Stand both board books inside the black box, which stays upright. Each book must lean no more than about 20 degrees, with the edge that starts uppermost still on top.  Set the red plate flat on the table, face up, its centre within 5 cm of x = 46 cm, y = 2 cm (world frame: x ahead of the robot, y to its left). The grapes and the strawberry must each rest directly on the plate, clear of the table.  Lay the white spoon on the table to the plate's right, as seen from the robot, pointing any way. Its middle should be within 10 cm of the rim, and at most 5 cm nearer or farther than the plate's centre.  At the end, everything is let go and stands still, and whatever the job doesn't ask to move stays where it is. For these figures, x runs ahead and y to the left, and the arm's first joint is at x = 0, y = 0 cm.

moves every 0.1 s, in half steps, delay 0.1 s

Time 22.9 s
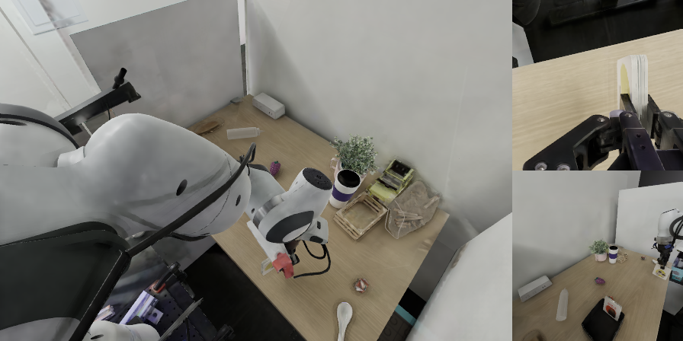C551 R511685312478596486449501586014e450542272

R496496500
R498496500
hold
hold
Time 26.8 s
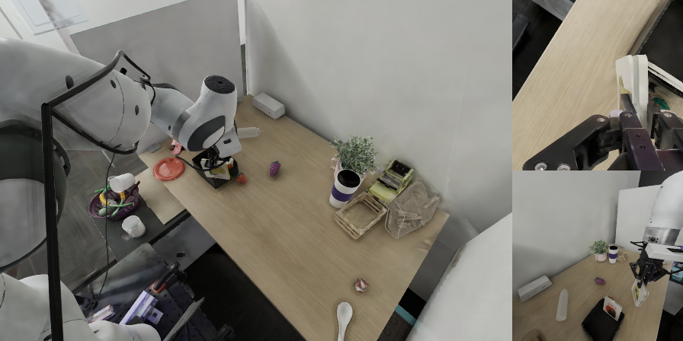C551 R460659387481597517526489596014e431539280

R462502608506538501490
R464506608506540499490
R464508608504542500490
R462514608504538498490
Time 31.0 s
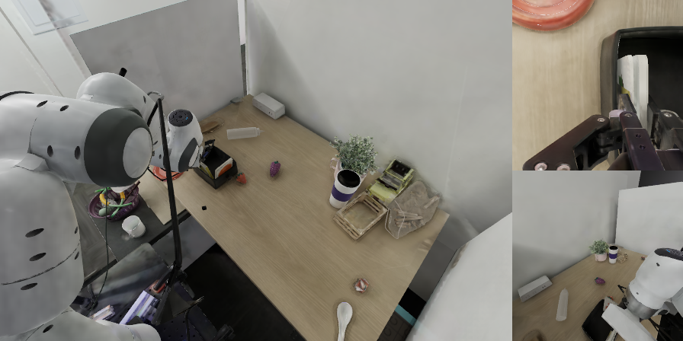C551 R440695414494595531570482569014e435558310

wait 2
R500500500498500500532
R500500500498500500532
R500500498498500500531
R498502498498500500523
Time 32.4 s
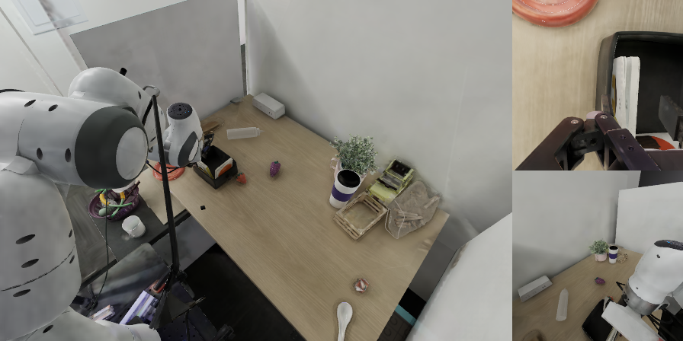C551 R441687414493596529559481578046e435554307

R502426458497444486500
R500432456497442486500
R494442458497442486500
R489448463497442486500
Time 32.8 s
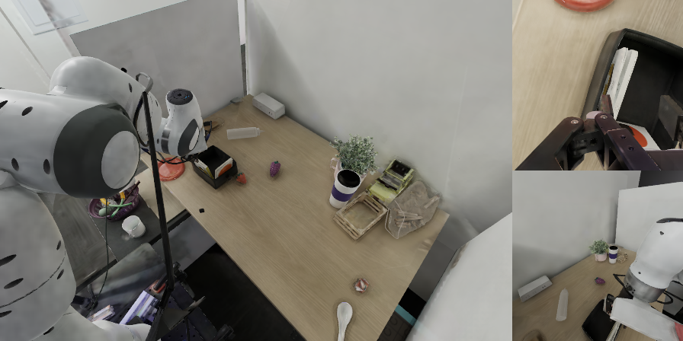C551 R442678412492596525535479591046e435550301

R483460469497442484500
R480468476497442484500
R474478484497442486514
R471484491497442486514
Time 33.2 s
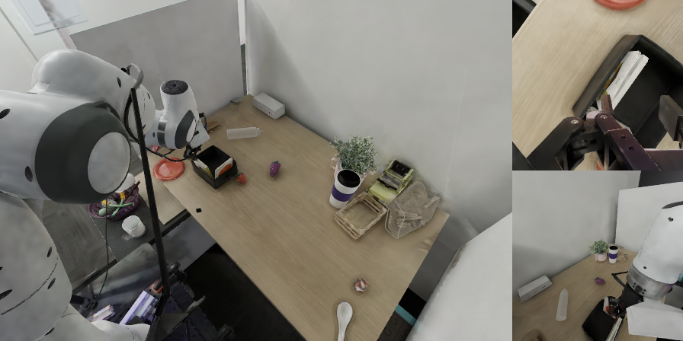C551 R439674409493598521507480598049e434548298

R470492501497442486511
R467500509497440486500
R459510518497440488500
R454520526497440488500
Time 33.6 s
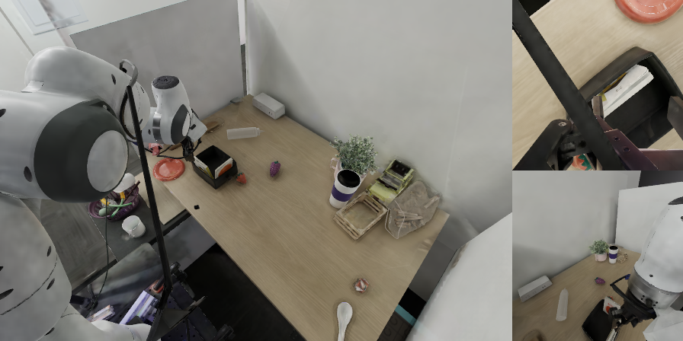C551 R436674409495598517481482597060e434548298

R449528533497442490500
R449532537497442490500
R447534537497442490500
R449532539497440490500
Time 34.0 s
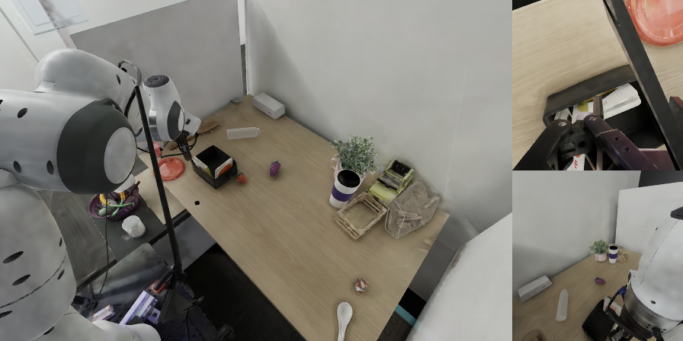C551 R429678413498599514451487586060e433552303

R447532539501440490500
R447530539505440493500
R447530539508440495500
R447530539512440497500
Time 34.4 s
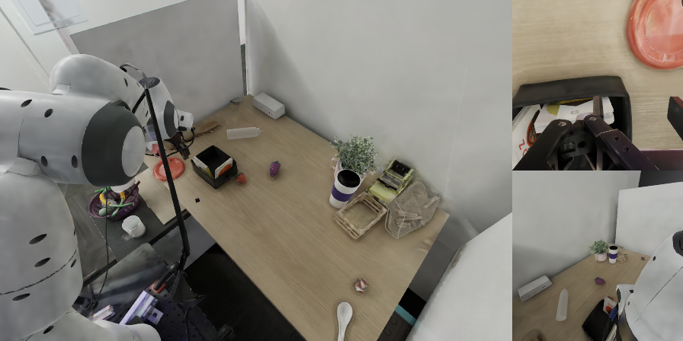C551 R422683417500599513428491569060e433556309

R446530543516440499500
R444530545518440500500
R442530543518440500500
R440528544518440500500
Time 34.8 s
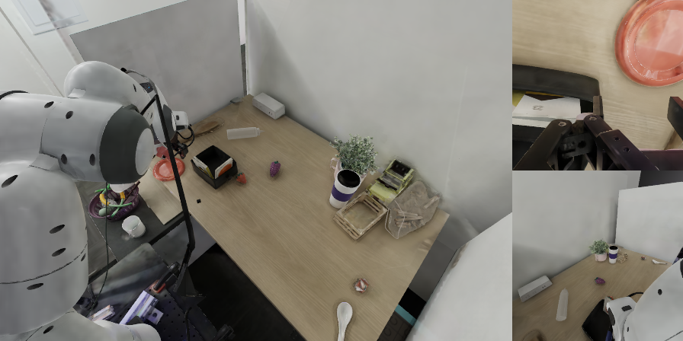C551 R416687421499598518412491546060e434560313

R440528546520440500500
R438526546520442500500
R440528546520442500500
R438526544518440502500
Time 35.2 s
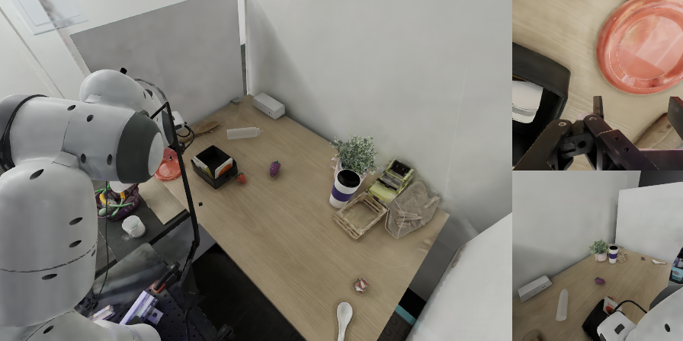C551 R409692426496597523402491519060e435565317

R438526544518440502500
R438524546518440502500
R442524545520440502500
R444524545520440502500
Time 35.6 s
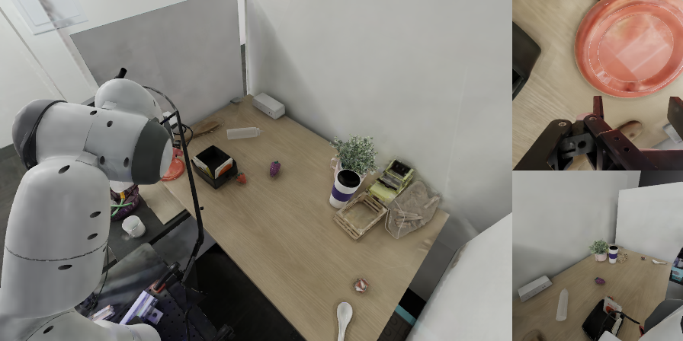C551 R402697430491596526401493490060e437571321

R446522543520442504500
R448518543520442504500
R451514541520442504500
R455512538520442504500
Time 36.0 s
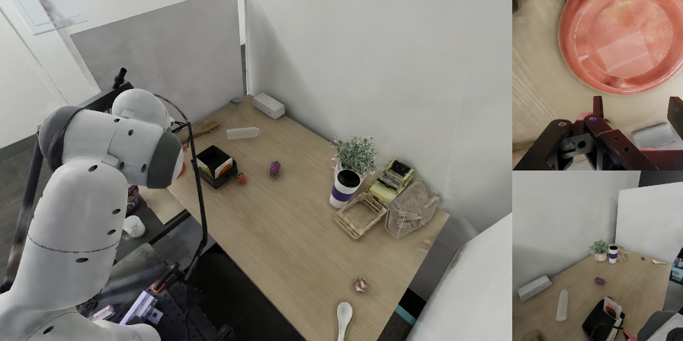C551 R396701434485595528408496462060e439578324

R461512536518454504500
R467510533517466507500
R471508529513476507500
R470504527513482507500
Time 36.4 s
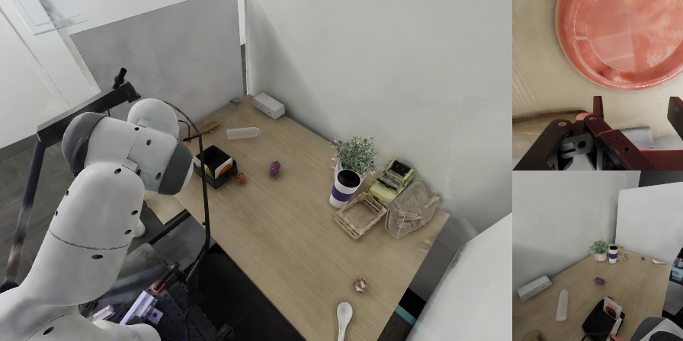C551 R393705436480594529416499446060e442584326

R472502525511486507500
R474500524511486507500
R474500524511486505500
R476498520511488505500
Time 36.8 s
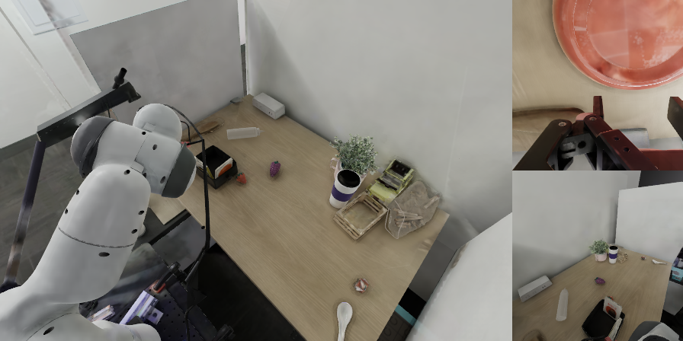C551 R391707438478593529419499441060e442588328

R480494518509492505500
R481490516509494505500
R483488514509494505500
R483486514509494505500
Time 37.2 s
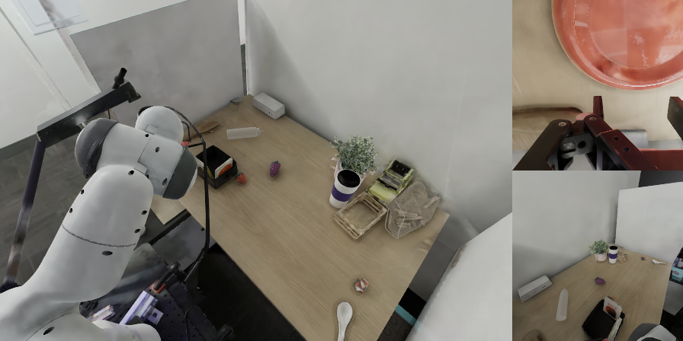C551 R390708439478593529420499440060e442590328

R483486512509496505500
R485488509507496505500
R491492507
R496496502
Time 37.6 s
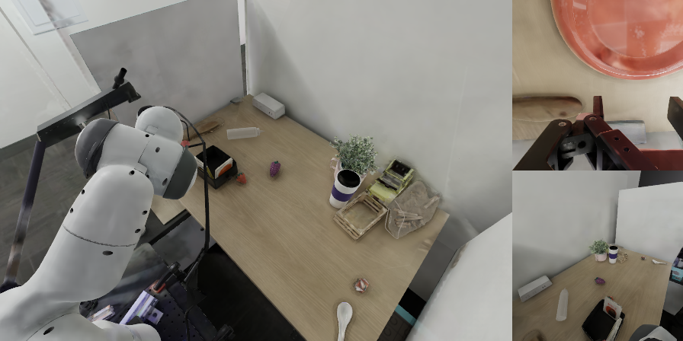C551 R388707440476592531421500438060e442590328

hold
hold
hold
hold
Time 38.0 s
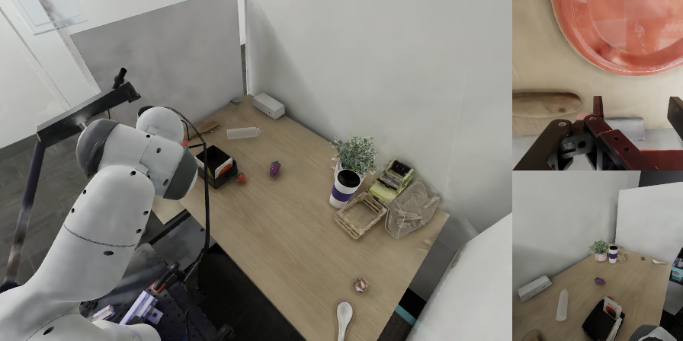C551 R388706440475591532422500438060e443590328

hold
hold
hold
hold
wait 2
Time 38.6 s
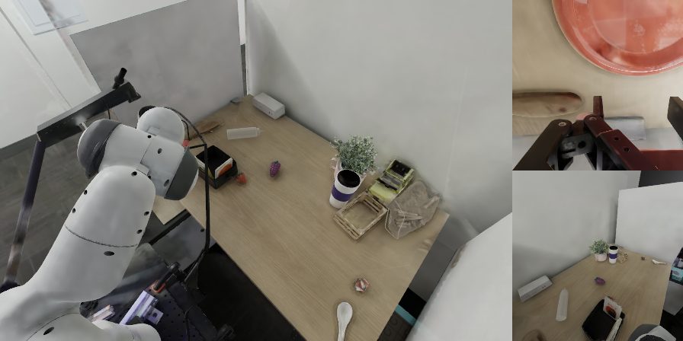C551 R388706441475591532421500438060e443590328

R490520503
R479540508
R475556516
R474566526
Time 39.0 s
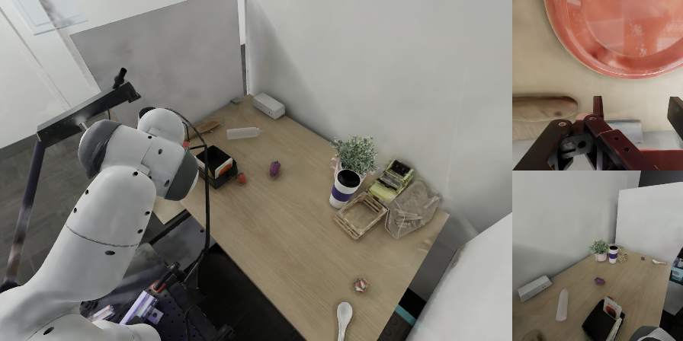C551 R386710440474591531422498438060e442593329

R484550528
R492532527
R502514522
R508504517
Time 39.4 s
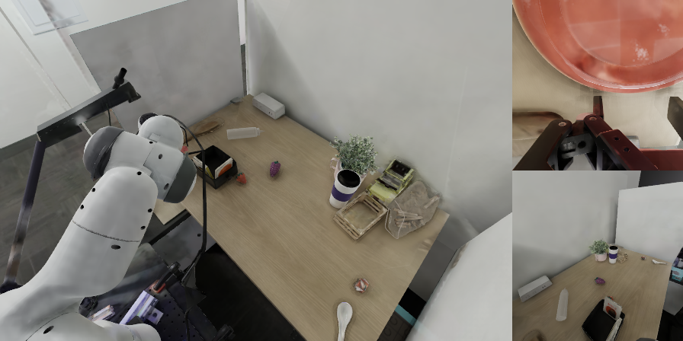C551 R383716441473591530422497438060e440598331

R509502513
R507502509
R507502505
R506502501
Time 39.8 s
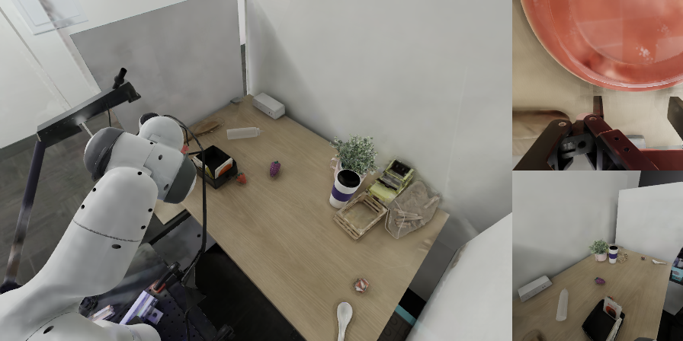C551 R384716442473591531421498438060e440598331

R520498480499498494500
R532492459495498492500
R544492434489494487500
R554490411482492482500
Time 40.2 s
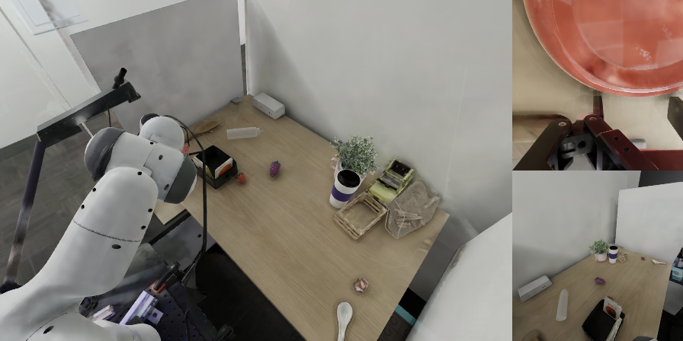C551 R386716440474592530422498438060e441597331

R563488396476490476500
R568486387473490472500
R572486383473492472500
R574488383473492472500
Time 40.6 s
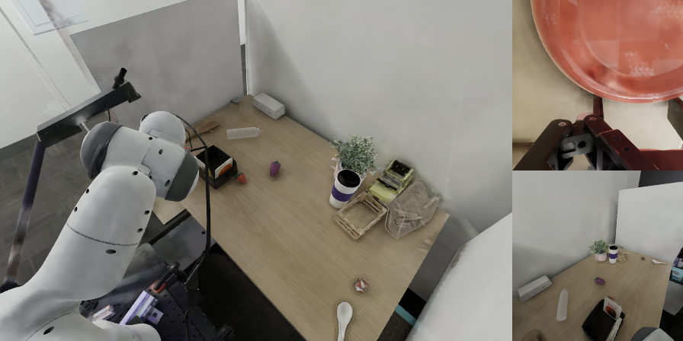C551 R392717430480596520425498434060e443590328

R576488385473492472500
R578486386473492472500
R578486388475492472500
R580486390475492472500
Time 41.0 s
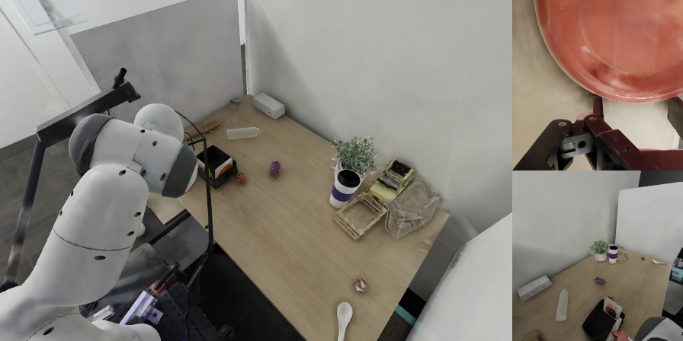C551 R401717417489599509427498432060e444583325

R581484392482492478500
R581484394484490481500
R583484394489488485500
R585484396493486489500
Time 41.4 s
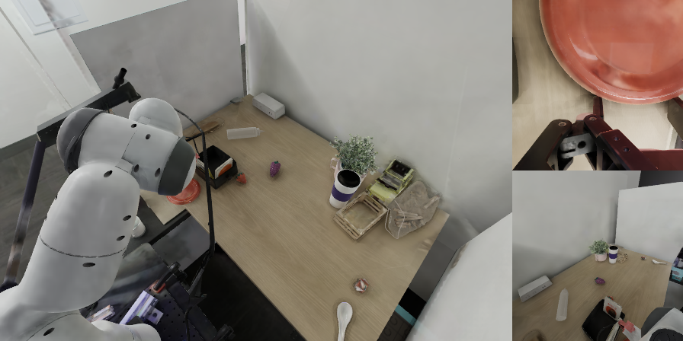C551 R410717406495600502430498429061e446577321

R585482398495486490500
R583482402499486492500
R582484404501486492500
R580482408501486492500
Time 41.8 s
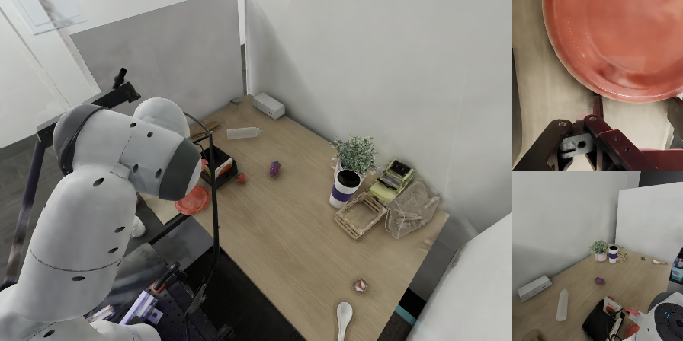C551 R421717394497600499434497425061e450571315

R580482410501486492500
R580482412501488494500
R581482414501488494500
R581482418503488494500
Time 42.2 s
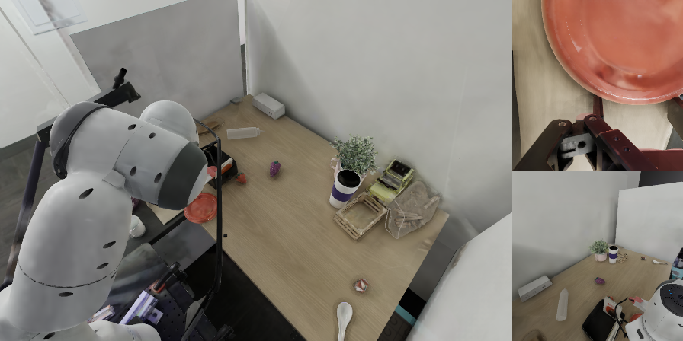C551 R432717384497600499438497421061e454567309

R581482420503488494500
R579482422503490494500
R579482424501490494500
R579482424501490494500
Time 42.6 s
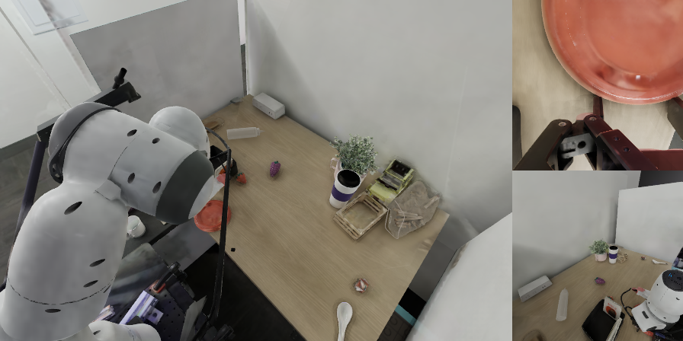C551 R443717374497600499441498419061e458564303

R580482428501492494500
R580482428501492494500
R580482430504492496500
R580482432504492496500
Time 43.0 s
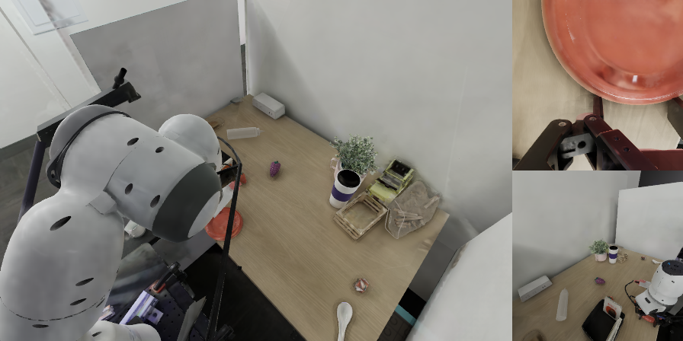C551 R455717366498600499443498418061e462562297

R582482434504494496500
R582484434501494494500
R581484436501494494500
R577484441501496494500
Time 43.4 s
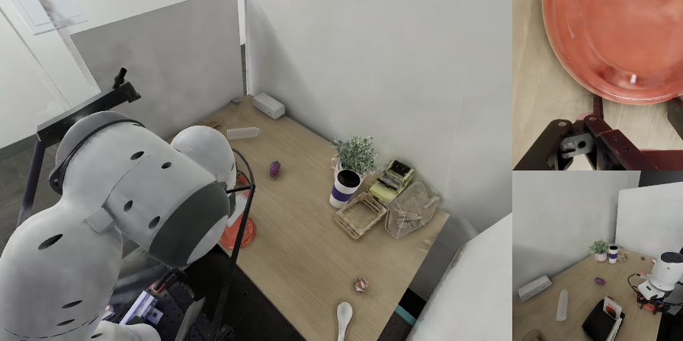C551 R467717358498600499444498417061e466560291

R556486455501496494500
R549486459502496496500
R541486464502496496500
R539486464502496496500
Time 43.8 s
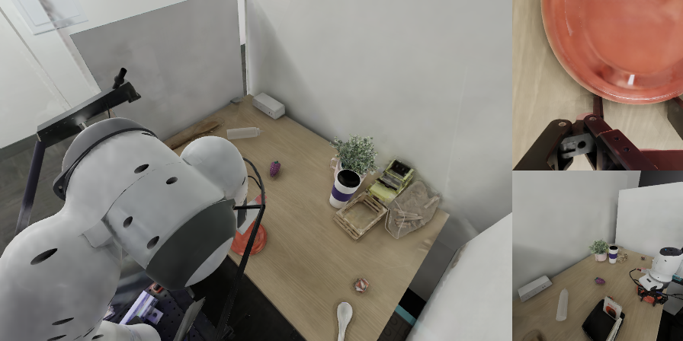C551 R475718353498600500444498417061e468560288

R529486471
R516462480
R503438488
R495440490
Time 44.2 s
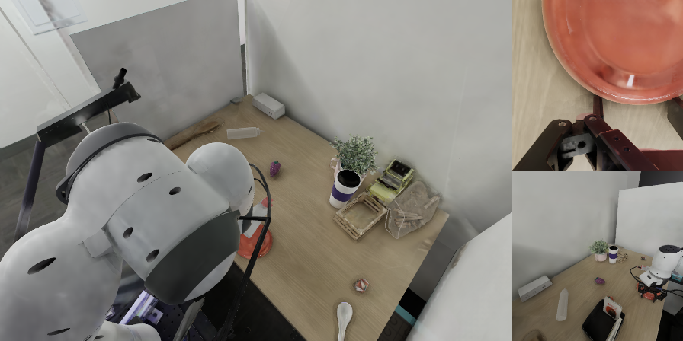C551 R480716351498600501445499416061e469559285

R495450486497498494500
R496466478495498494500
R496478476494498497500
R498482478494500497500
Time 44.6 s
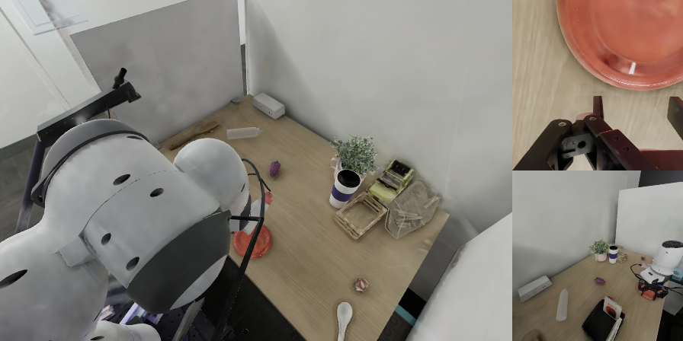C551 R479712352499600502446501416061e467556283

R498484480494500497500
R501484484
R501488488
R501492494
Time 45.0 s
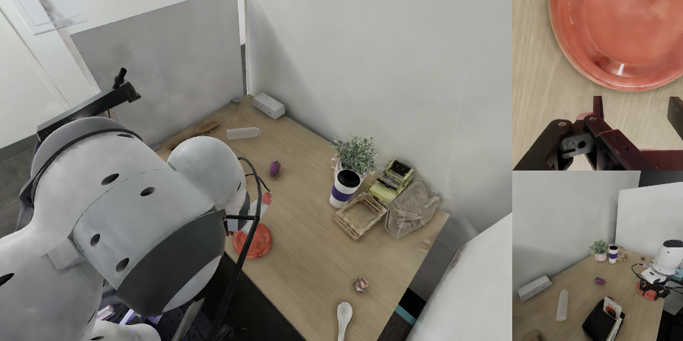C551 R479710350500600500446500416061e466555282

R500496498
hold
hold
R500504502
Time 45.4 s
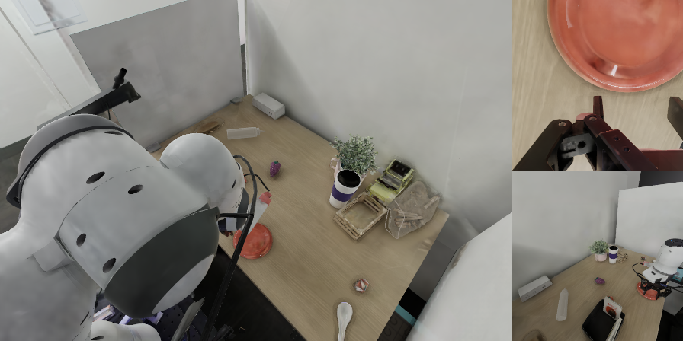C551 R479709349500600499446500416061e465554281

R500504502
R500504502
R500504504
R498504504
R498504504
R498504504
R510498525502510500510
R522494548502520498510
R535488571502528496507
R540486587502534496500
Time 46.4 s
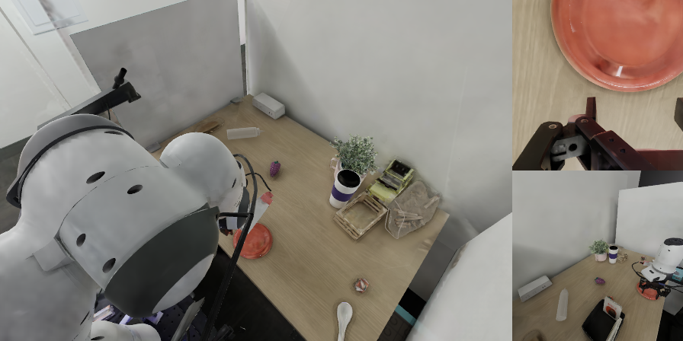C551 R482708352501600500439501421071e464554282

R543486594502536496500
R543490596502538496500
R547492594502538496500
R549496592500538496500
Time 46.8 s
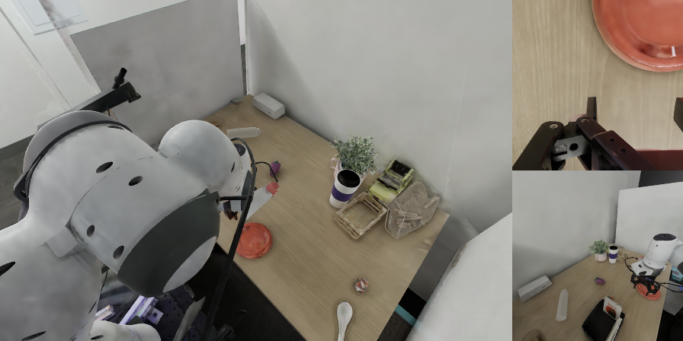C551 R487704365504600502425504434070e464556286

R550496590500538496500
R551498592500540496500
R551498592499540494500
R551498592499540494500
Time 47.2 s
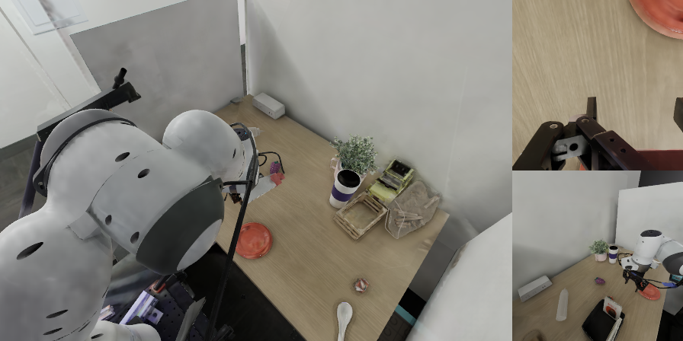C551 R493701377507600502413506451070e464559292

R551498592499542494500
R553498592499542494500
R553500592499544494500
R555502591499546494500
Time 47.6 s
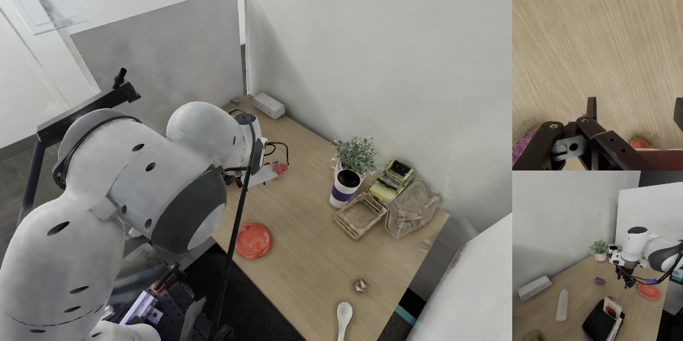C551 R499697390510600501405510470070e463563298

R553504592499550494500
R552504590499552494500
R552506586499552492500
R550508584499552492500
